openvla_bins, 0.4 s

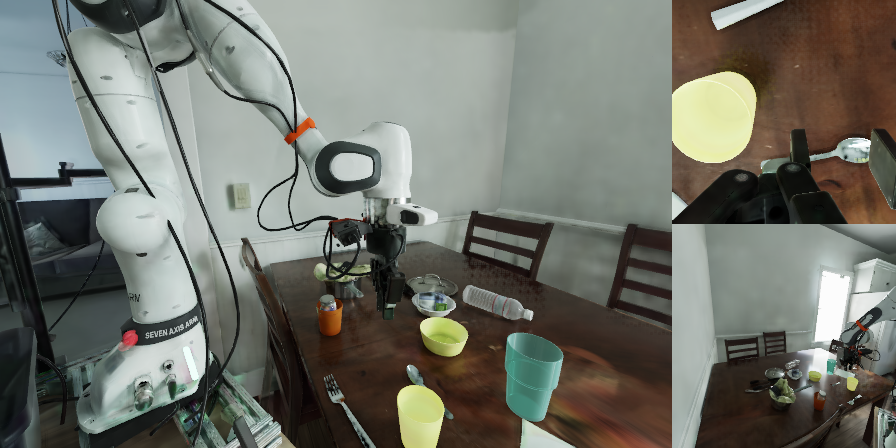R 96 167 530, 1 99 11, -14 -11 98, 36. Camera 485, -3 -98 -21

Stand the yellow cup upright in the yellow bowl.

138 151 118 127 138 127 102
